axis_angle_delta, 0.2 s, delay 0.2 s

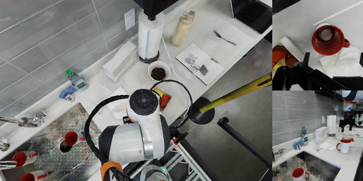R 282 -125 203, 0 -1 -100, 40 92 -1, 88. Camera 229 -60 849, 26 -21 -94, -61 -79 0

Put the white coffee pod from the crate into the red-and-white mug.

position: -0.1 0.1 -0.2; rotation: 0.92 -0.39 -0.09 0.3
